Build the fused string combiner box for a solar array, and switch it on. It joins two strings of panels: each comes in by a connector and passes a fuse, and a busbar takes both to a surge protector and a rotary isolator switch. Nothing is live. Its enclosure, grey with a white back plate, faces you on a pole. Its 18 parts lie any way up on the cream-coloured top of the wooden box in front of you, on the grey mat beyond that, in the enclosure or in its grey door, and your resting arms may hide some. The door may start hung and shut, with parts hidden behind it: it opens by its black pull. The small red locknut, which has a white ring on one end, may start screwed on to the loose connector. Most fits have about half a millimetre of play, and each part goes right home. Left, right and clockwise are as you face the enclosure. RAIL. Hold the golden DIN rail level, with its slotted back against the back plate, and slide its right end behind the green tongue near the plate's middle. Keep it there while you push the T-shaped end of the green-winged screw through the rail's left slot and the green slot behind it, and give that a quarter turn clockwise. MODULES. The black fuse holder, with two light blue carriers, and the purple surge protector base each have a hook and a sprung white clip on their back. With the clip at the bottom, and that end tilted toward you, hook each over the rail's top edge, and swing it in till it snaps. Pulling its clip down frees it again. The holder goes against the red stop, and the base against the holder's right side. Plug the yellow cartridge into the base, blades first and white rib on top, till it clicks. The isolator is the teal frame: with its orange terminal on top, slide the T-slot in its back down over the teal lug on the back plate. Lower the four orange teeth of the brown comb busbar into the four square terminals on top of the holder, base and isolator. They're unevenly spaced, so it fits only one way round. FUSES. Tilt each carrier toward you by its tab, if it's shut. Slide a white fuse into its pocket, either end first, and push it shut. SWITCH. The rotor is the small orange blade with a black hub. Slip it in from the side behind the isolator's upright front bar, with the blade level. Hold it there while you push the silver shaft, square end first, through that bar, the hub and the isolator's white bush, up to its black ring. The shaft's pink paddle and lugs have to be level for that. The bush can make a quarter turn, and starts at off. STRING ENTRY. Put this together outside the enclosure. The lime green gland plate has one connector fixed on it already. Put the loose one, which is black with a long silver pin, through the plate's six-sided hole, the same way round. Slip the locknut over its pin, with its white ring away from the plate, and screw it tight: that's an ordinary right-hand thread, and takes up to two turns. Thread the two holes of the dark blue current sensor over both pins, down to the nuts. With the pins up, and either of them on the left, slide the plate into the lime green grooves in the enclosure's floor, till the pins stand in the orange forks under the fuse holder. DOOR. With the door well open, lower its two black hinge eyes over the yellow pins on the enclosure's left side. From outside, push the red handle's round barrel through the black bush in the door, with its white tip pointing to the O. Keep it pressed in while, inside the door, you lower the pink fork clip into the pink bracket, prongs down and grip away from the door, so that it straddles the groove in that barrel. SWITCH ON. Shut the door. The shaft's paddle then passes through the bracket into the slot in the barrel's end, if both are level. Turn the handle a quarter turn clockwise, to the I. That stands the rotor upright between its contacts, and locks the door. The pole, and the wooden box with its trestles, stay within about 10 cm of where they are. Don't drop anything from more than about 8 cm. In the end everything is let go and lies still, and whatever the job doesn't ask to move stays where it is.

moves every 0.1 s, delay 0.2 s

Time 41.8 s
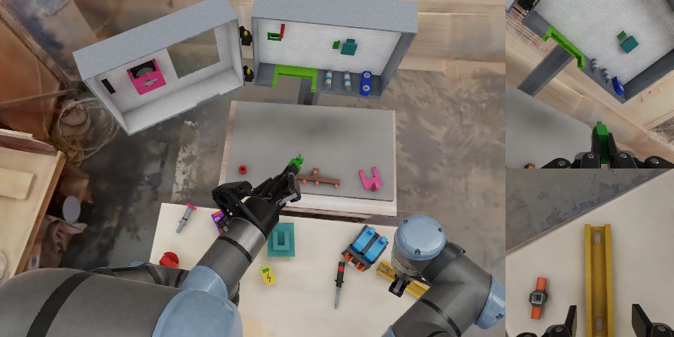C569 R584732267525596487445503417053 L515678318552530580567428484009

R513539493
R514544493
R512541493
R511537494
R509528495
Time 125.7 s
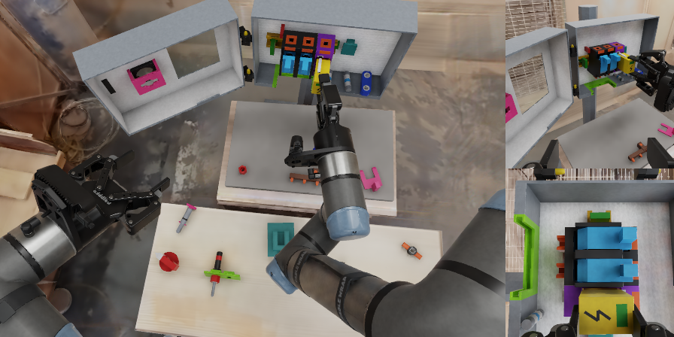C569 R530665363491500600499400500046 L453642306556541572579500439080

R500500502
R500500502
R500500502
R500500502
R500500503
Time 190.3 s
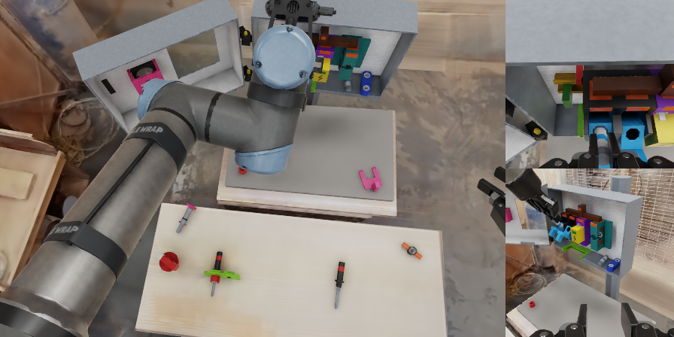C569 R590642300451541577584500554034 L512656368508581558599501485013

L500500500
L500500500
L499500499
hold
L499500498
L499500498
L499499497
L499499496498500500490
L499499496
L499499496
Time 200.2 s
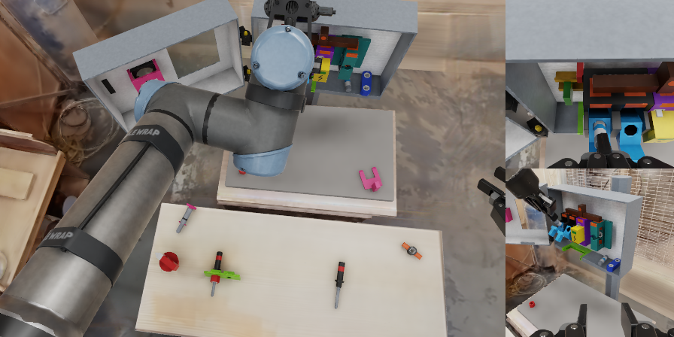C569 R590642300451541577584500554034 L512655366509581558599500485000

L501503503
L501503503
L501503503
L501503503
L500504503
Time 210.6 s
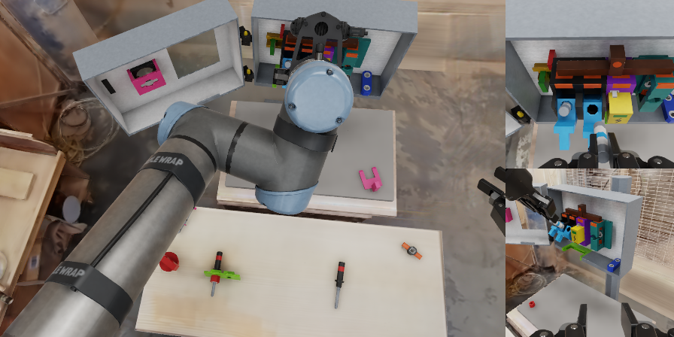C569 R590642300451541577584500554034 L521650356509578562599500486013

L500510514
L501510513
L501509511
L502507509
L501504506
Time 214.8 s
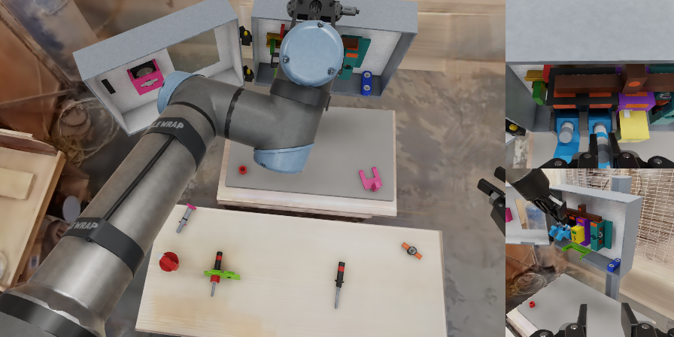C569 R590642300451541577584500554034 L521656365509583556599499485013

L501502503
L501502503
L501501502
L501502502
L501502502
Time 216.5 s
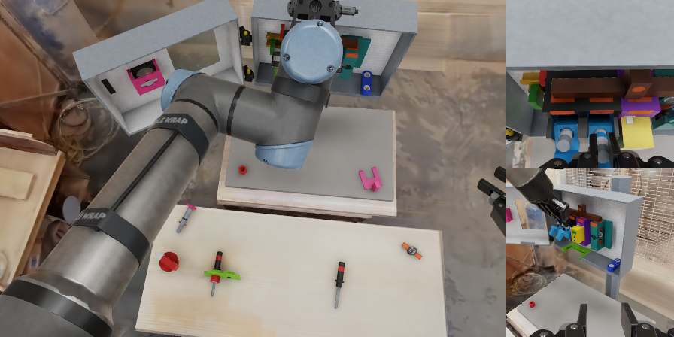C569 R590642300451541577584500554034 L521658367509583556599499485013

L500501502
L500501502
hold
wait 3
L500500501499500500514
L500499500499500500506
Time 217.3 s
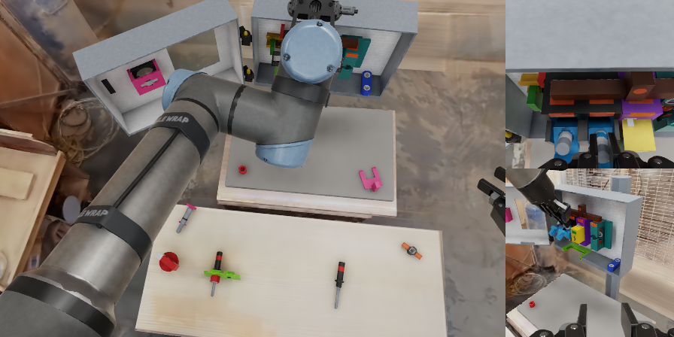C569 R590642300451541577584500554034 L521659368509583556599499485013

L500499500499500500506
L500500500500500500506
hold
hold
hold
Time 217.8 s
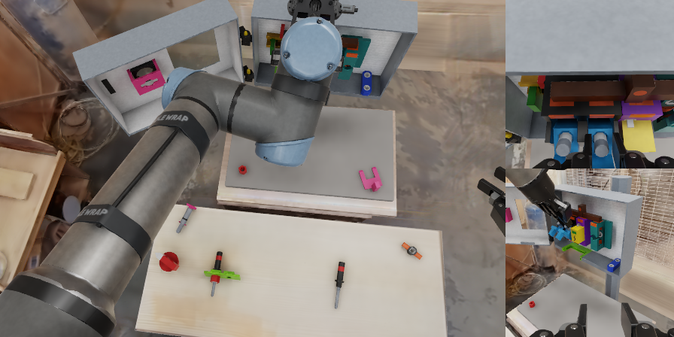C569 R590642300451541577584500554034 L521659368509583555599499485020

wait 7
L500494497
L499489494
L498477485
L496466478
L495466472502500499500
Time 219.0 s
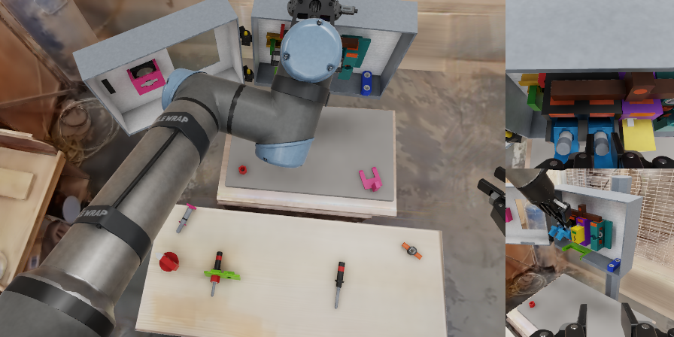C569 R590642300451541577584500554034 L521658368509583555599499485019

L494468468505501499500
L493486464512501498500
L492502461519501497500
L491517461524501497512
L491526462527501496512
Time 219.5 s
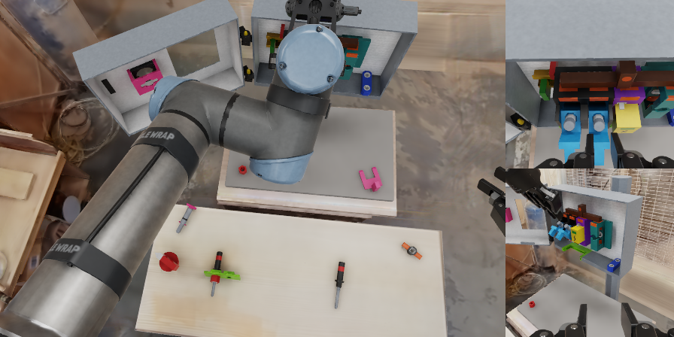C569 R590642300451541577584500554034 L520650360510580559599499484019

L491530468528501496512
L491531474527500496512
L492530483526500496500
L492531491525500496500
L493530500525500496500
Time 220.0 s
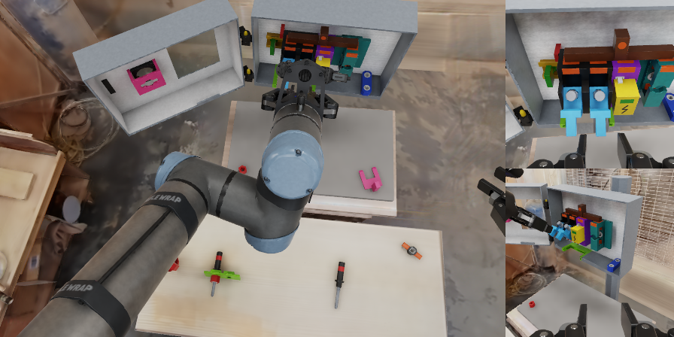C569 R590642300451541577584500554034 L518657350513561578599500483031

L494530506524499496500
L495529511523499496500
L495528514522499496500
L496525515519499496500
L496522516517499497500
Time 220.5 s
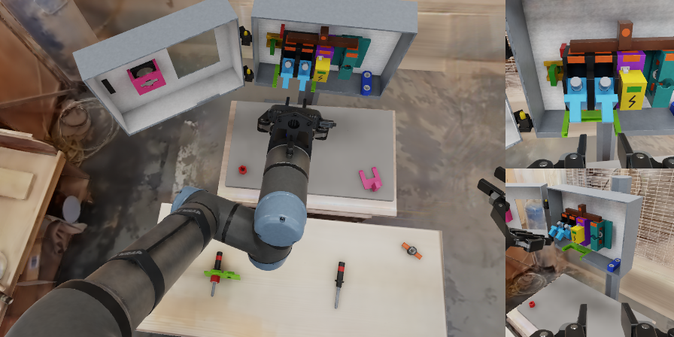C569 R590642300451541577584500554034 L516666350514539591599501484031

L498516516513499497500
L498513515510499498500
L500508515507500499500
L500505514504500499500
L501503514
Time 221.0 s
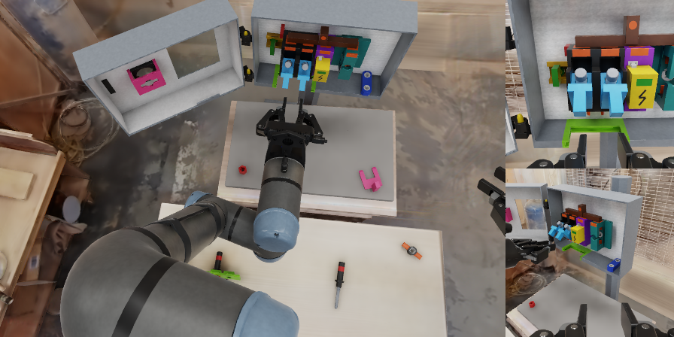C569 R590642300451541577584500554034 L515672355515523596599500485031

L502502514
L502501514
L502500513
L502500512
L502499511
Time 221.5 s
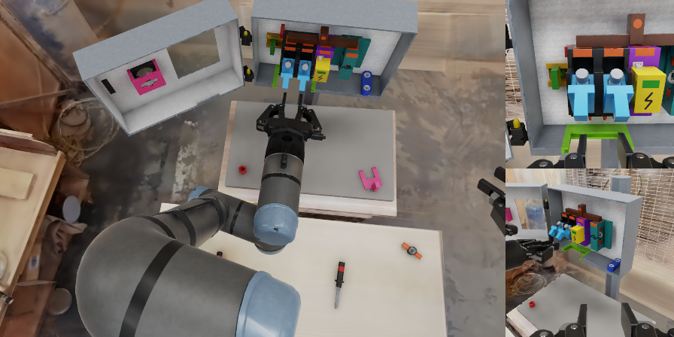C569 R590642300451541577584500554034 L515673359515520597599500485031

L501497509
L501496507
L501494505
L501492504
L501489504
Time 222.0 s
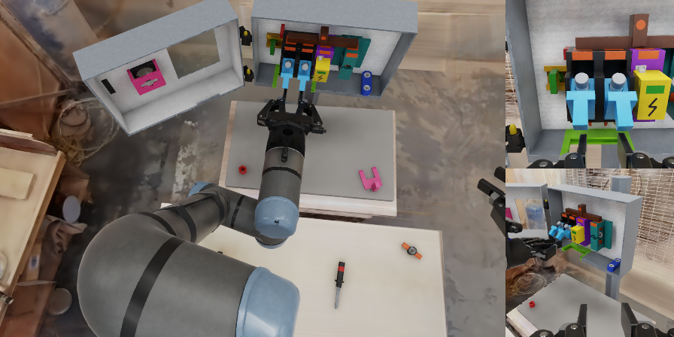C569 R590642300451541577584500554034 L516673361515520597599500485031

L501486504
L501483506
L501481507
L501480508
L501481508
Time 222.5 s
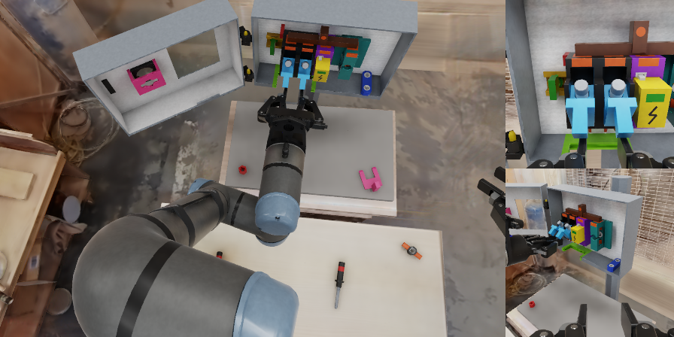C569 R590642300451541577584500554034 L516671362515521597599500485031

L501485507
L501489505
L500492503
L500494502
L500496502
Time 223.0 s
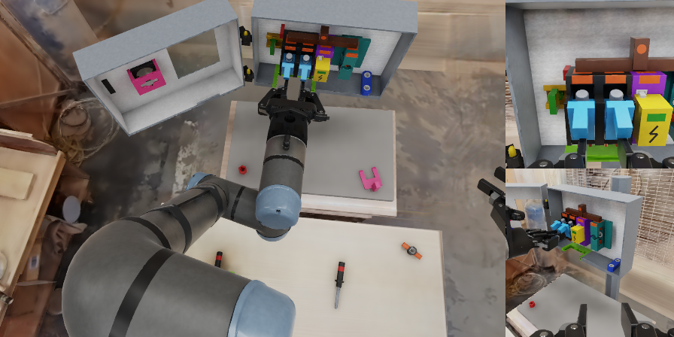C569 R590642300451541577584500554034 L516667364515521597599500485031

L500496501
L500498501
hold
hold
L500500500
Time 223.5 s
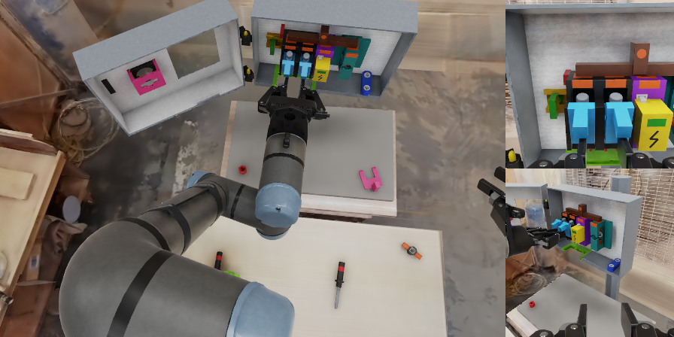C569 R590642300451541577584500554034 L516665365515520597599500485031

L500500501
L500500502
L501500503
L501500503
L501500503
L501501503
L501501503
L501501504
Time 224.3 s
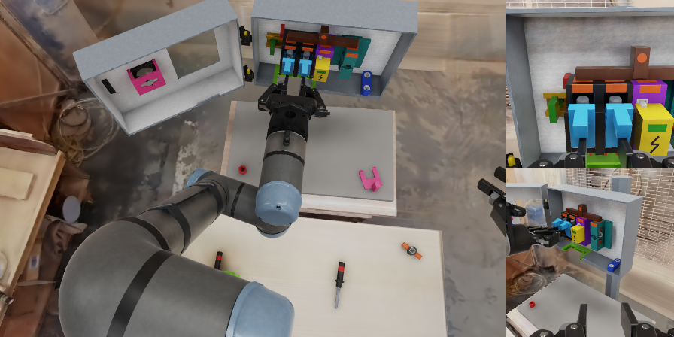C569 R590642300451541577584500554034 L517664366515520597599500485031

L501502504
L500502503
L500503503
L500503503
L500503503
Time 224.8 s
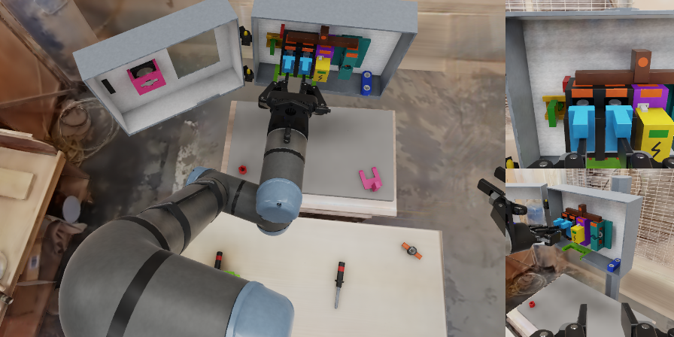C569 R590642300451541577584500554034 L517664367515520597599500485031

L501502504
L501503503
L501503503
L501503503
L501503503
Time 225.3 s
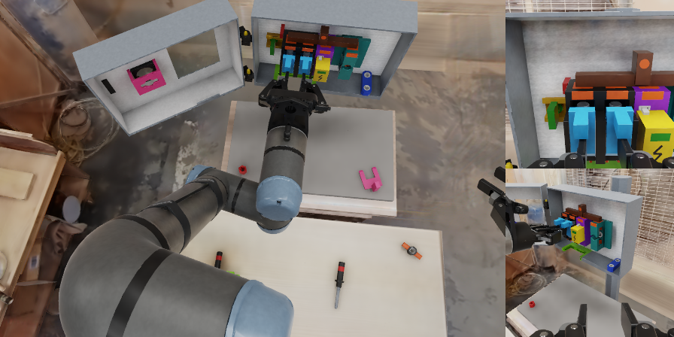C569 R590642300451541577584500554034 L517663367515520597599500485031

L501503503
L500503503
L500503503
L500503503
L500503503
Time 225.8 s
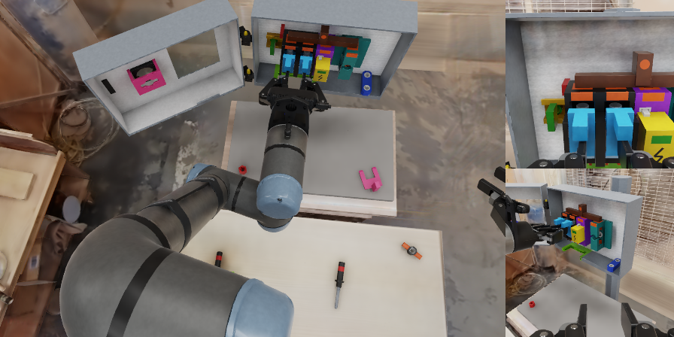C569 R590642300451541577584500554034 L517663368515520597599500485031

L501503502
L501503502
L501504501
L500504501
L500503500
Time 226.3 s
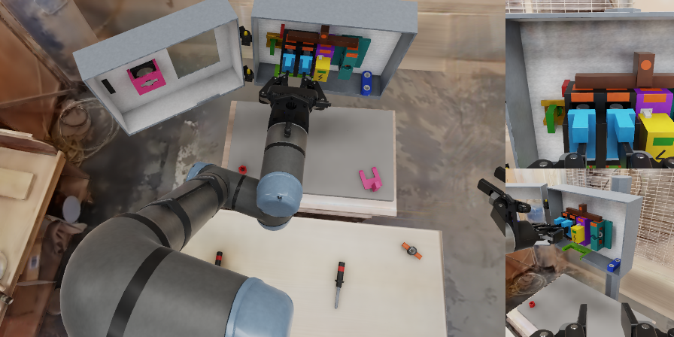C569 R590642300451541577584500554034 L517663369515520597599500485031

L500503500
L500500500
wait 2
L500500499
L500500498
L499500497
L499500496
L499500496
L499499497
L499498498
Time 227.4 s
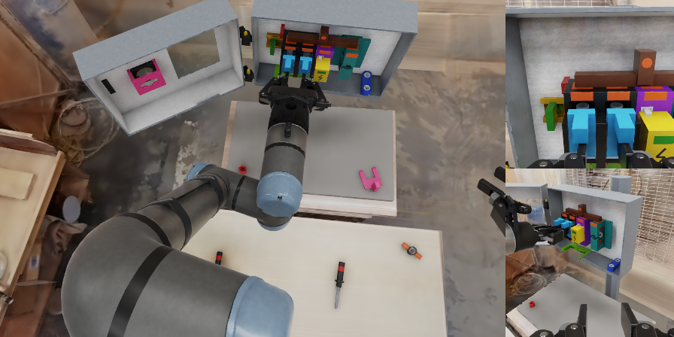C569 R590642300451541577584500554034 L517664369515521597599500485031

L500498498
L500498499
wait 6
R500507500498500498500 L499501494
R499515499495499496500 L498501489
R498536498487498489500 L495501473
R497555496480497483500 L493501459
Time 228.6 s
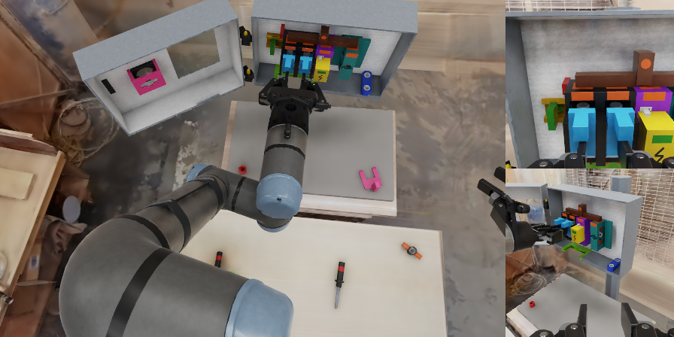C569 R590643300451542576584500554034 L517664368515520597599500485031

R497573495473496477500 L484511450495500502500
R496586493468495472500 L475521445490500505500
R496594492465494470500 L461539447480501509509
R496598491464493468500 L448554451472501513509
R497600490463493467500 L439566454465502516509
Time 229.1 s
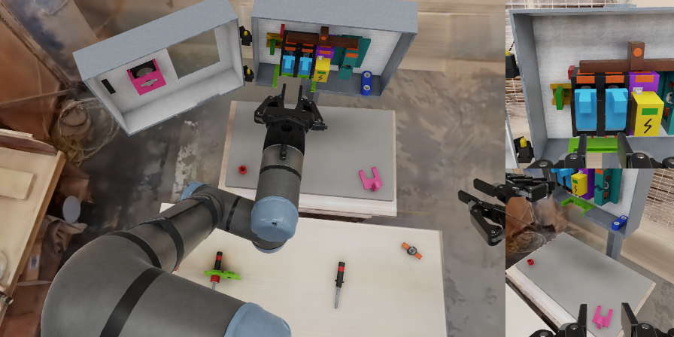C569 R589660299459565564582497557034 L514666356514524596599501485031

R497601490462493467500 L433573456461502518509
R497600490462493467500 L430576456459502519500
R497600490462493467500 L429578455458502519500
R497600490462493467500 L428578455458502519500
R498599490462493467500 L428578454457502519500
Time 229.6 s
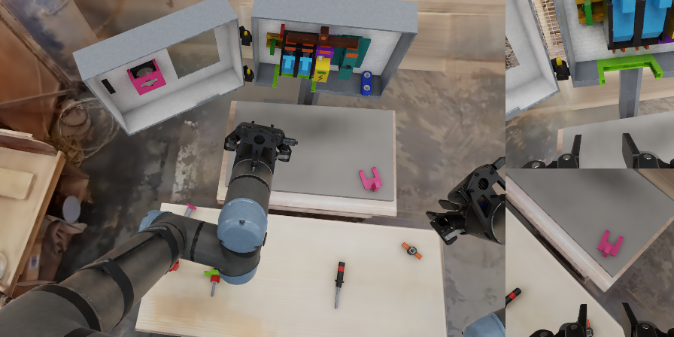C569 R588690297483594530576493564034 L496684343509557582598511481040

R498596490463493468500 L428578454457502519500
R498592491465494469500 L428577454457502519500
R498576493471495475500 L428577454457501519500
R499560494477496480500 L428575456458501519500
R499540496485497487500 L429574457458502519500
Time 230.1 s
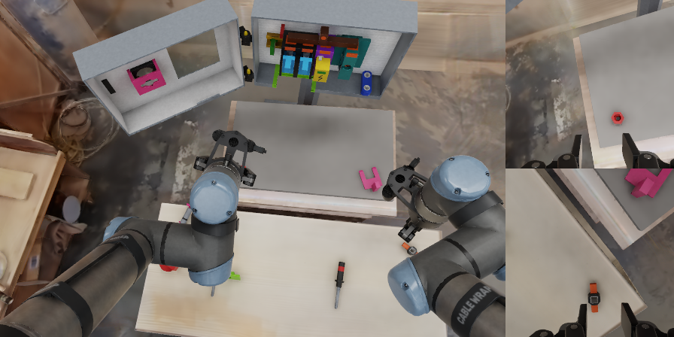C569 R587720294516598492569494572034 L475708329496587548594520472040

R500524497491498492500 L430572457459502519500
R500513499495499495500 L442560464466502515500
R500506499497500498500 L453548471472501512500
R500503500 L469532480481501508500
L481520488489500505500
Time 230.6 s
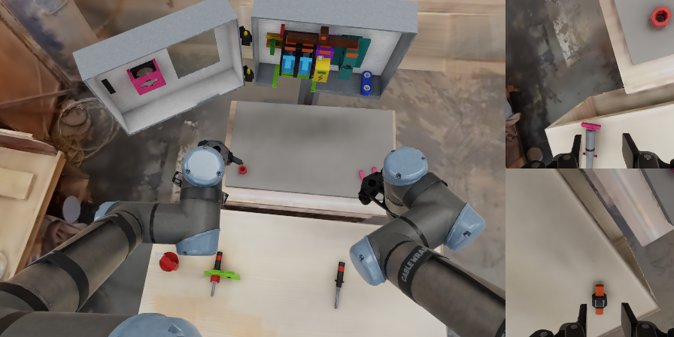C569 R587732293530593478566496575034 L453730316477597507589523461040

L490511493494500503500
L495506497497500501500
L497504498
L498503499
L499502499
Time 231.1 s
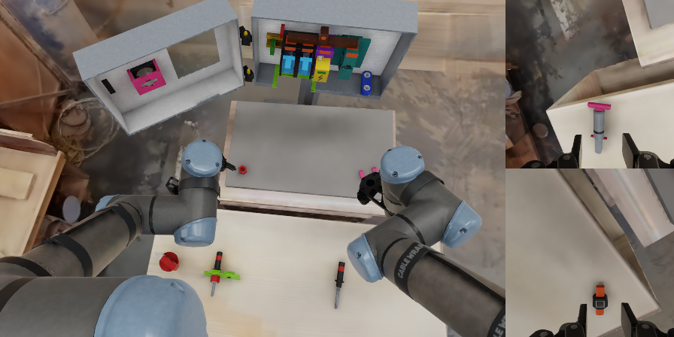C569 R587732293531592477567497575034 L449735313474596498588523459040

hold
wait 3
R502505498 L499505500
R504510497500499499500 L498511499502500500500
R508521494 L495522498503501500500
R512531492499500498500 L492532497504501500500
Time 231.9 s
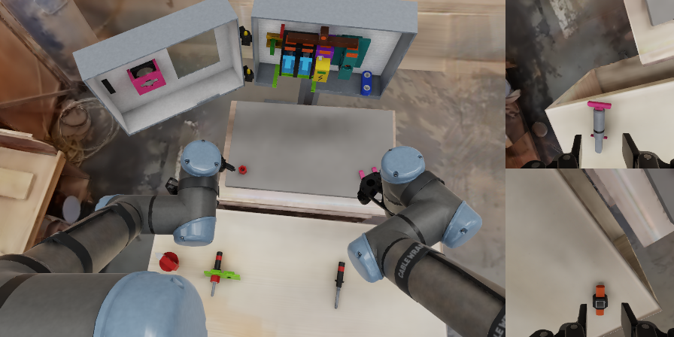C569 R587732293530592477567497574034 L448736313474596497588523459040

R514538490 L490540497503501500500
R515543489 L489544498
R514540489 L490541498
R513537490 L491536498
R510528492 L493528498
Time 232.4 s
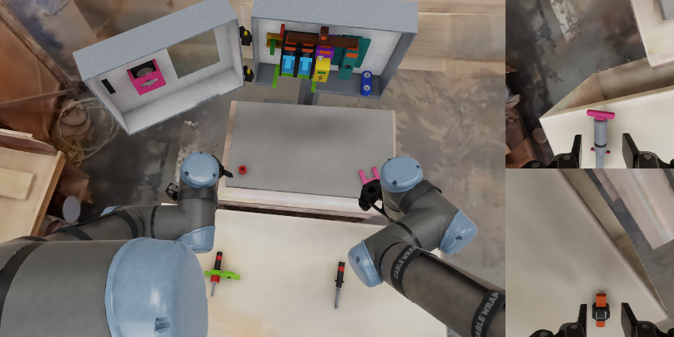C569 R590741291531592477567496574034 L446745313474596500588524459040

R508521494 L494520499
R505513496 L496513499
R504508498 L498507499
R502505499500499500466 L499504499500500500460
R502503499500499500466 L499502499500500500460
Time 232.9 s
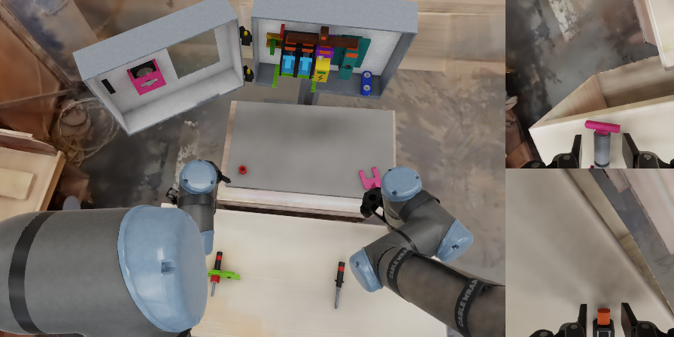C569 R592749289532592476567496574034 L444753312474596500588524459040

R501502499500499500466 L500501499500500500460
R501502499
R501501499500500499475 L500500499500500500471
R500501500500500499490 L500500500500500500484
R500501500500500499490 L500500500500500500485
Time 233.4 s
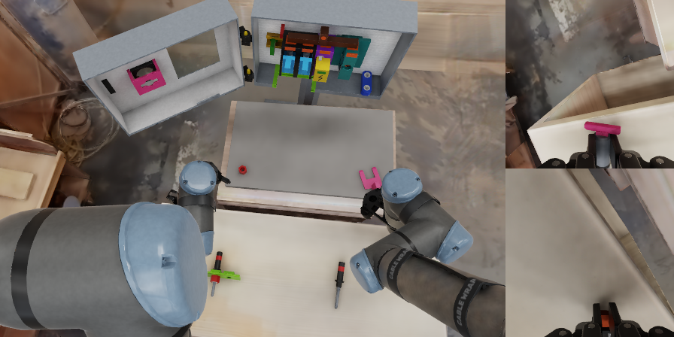C569 R593750289532592477566496575011 L444754312474596500588524459016

R500500500500500500490 L500500500500500500485
R500500499
R500500499
hold
R500495499 L500495500
R500489499 L500489500
R500474499 L500474500
R500459501 L500460501
R498448504502504503490 L501445501502500498490
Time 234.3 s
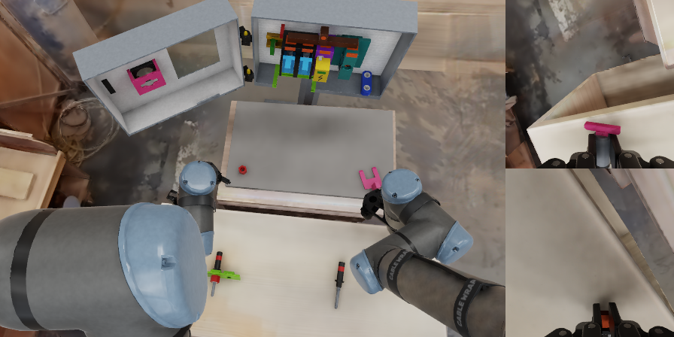C569 R593749288532592477566496575011 L444753312474597500588524459016

R495441508504507505490 L501435500503501497490
R490441517508515513490 L503422498510503491490
R485443525513522520490 L505412497516506486490
R480446534517529526490 L507404496523508480490
R477448540520534531490 L509399495527509477490
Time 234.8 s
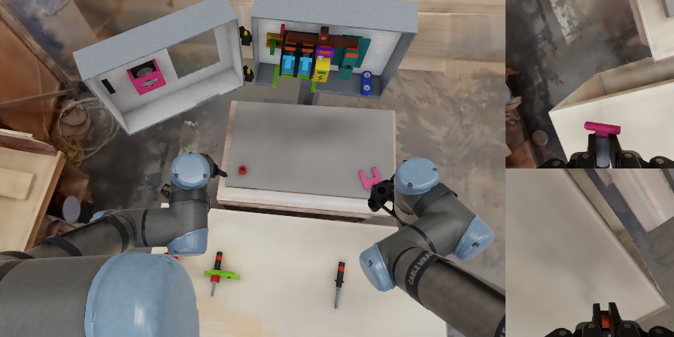C569 R592733290524595478572498570011 L444735312478597505588522458016

R475449545522538534490 L510396495530510475490
R475449546523539536490 L510394494531511474490
R475449547523540536490 L510393494531511473490
R475449548523540537490 L510392493532511473490
R476449548523540537490 L511392493532511473490
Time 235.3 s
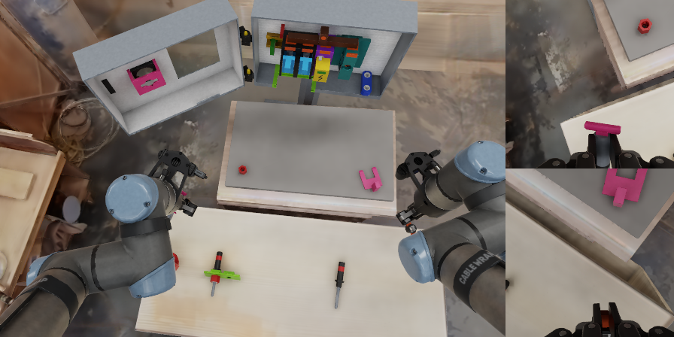C569 R584719303486599497591514540011 L447704310505594533588512455016

R476448547523540537490 L511391492532511473490
R477448546523539536490 L511391492532511474490
R477450545523539536490 L510390492532511474490
R478450544523538536490 L509393492531510474490
R478451543522538536490 L509395493531510475490
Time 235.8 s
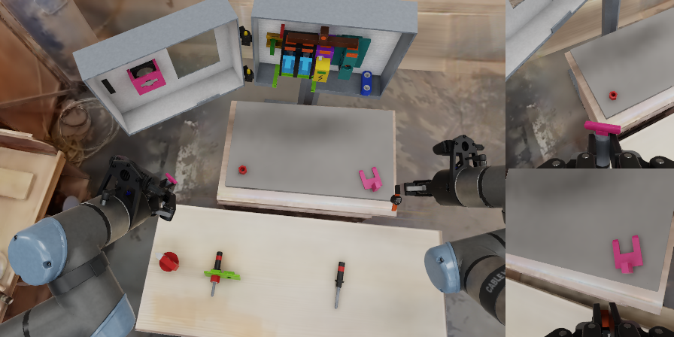C569 R577706316459586529591540510011 L450676308532576557585504448016

R478451543522538536490 L507412494526508479490
R478451542522538536490 L505428496521506483490
R478450543523538537490 L502451498514503489490
R479449543523539537490 L501469499509502494490
R479449543524539538490 L500482499505501497490
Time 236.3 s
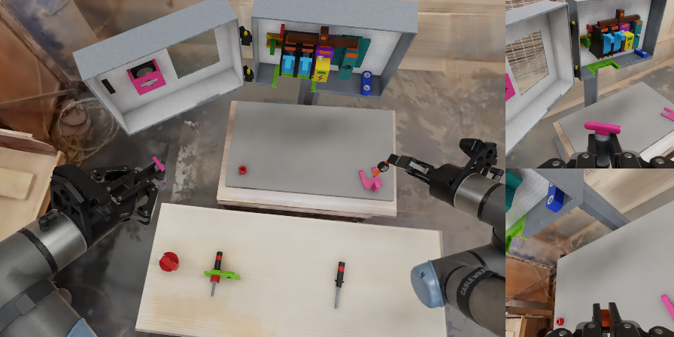C569 R571692330451558565571570490011 L453648306553548570580500440016

R479449543524539538490 L500490500
R479449543524539538490 L500494500
R480449543524539538490 L500497500
R483455544522535535490 L500498500
R486460545520532531490
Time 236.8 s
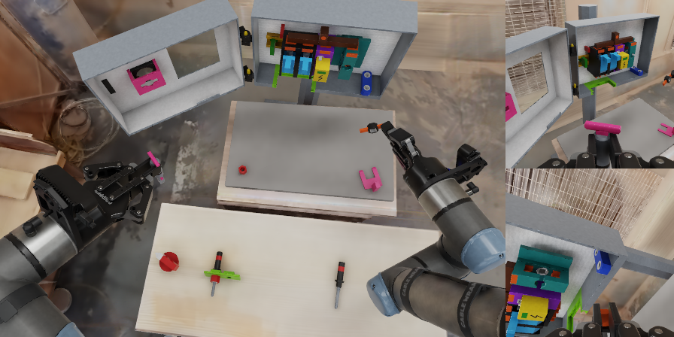C569 R564677344469523592534593488011 L453643306556541572579500439016

R492472546514523523490
R497481547510516516490
R500489541505509510490
R501494535503505505490
R502497524501502503490
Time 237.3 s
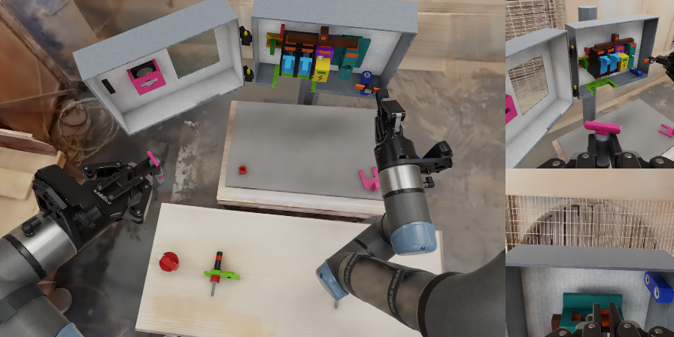C569 R561666357495500600504600500011 L453642306556541572579500439016

R501498515
R500499508
R499499504
R499499502
hold
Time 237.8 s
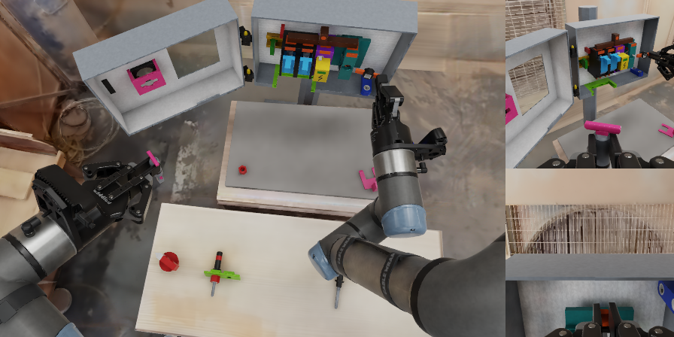C569 R561665364498499600501600501011 L453642306556541572579500439016

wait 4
R500500501
R500500502
R501500503500501500490
R501500503
R501500504500502499490
R501501504
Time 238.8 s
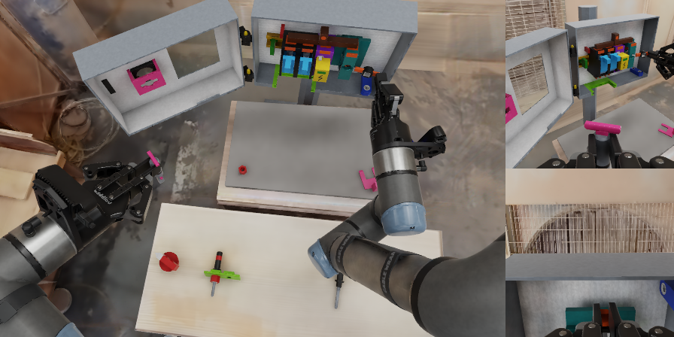C569 R561665365498499600500600501011 L453642306556541572579500439016

R501501504
R500501504
R500501504500502499490
R500501504
R501501504
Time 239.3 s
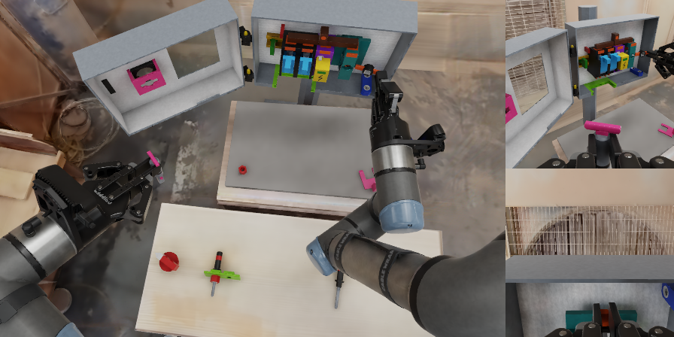C569 R561665366499498600501600502011 L453642306556541572579500439016

R500501504
R500501504
R500501504500502500490
R500501503
R501501503
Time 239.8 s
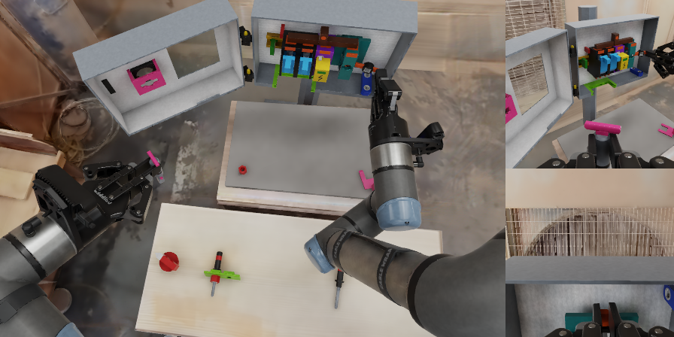C569 R561665367500498600501600502011 L453642306556541572579500439016

R500501503
R500501504
R500501504
R500501504500501499490
R501501503
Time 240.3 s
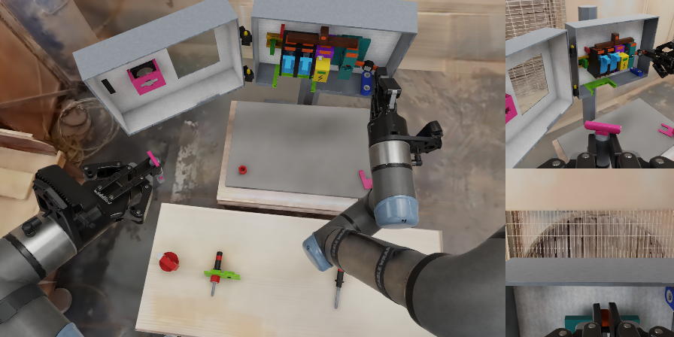C569 R561665369502498600501600502011 L453642306556541572579500439016

R501501503
R501501504
R501501503
R500502503
R499502503500498500490
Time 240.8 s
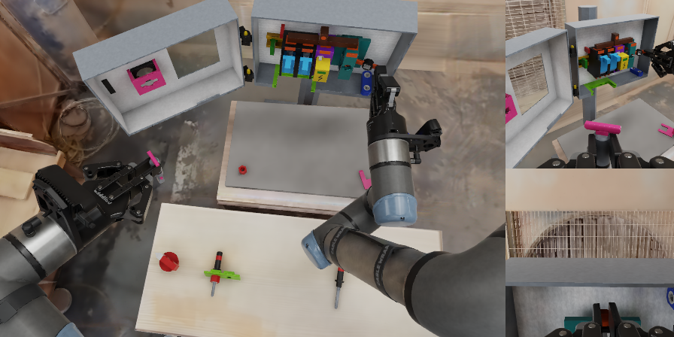C569 R561664370502498600501600502011 L453642306556541572579500439016

R498502503
R498501503500497500490
R498501503500496500490
R498501503500496500490
R497501503500495500490
